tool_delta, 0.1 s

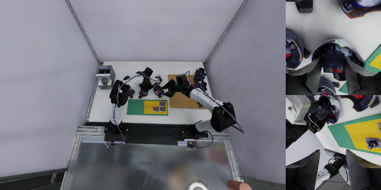R 132 803 464, -60 68 42, 47 72 -50, 50. L -6 916 551, 27 95 18, 37 8 -93, 40. Camera 966, -3 88 47, 100 3 0

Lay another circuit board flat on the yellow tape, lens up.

R511459486533472511504 L512498459507510501489
